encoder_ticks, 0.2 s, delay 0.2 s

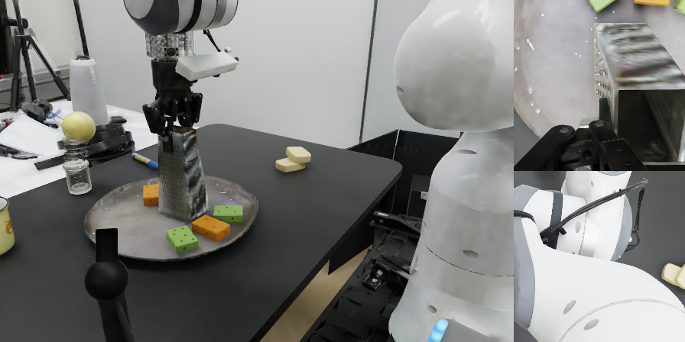R joints -28 14 19 -127 -6 141 -9, 543 -91 157, 0 0 -100, -5 100 0, 47. Camera -17 438 427, 52 -75 -40, -82 -57 1
1726,2203,2262,599,1983,3655,1949,47

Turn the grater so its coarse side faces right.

1726,2209,2262,601,1979,3657,1952,7
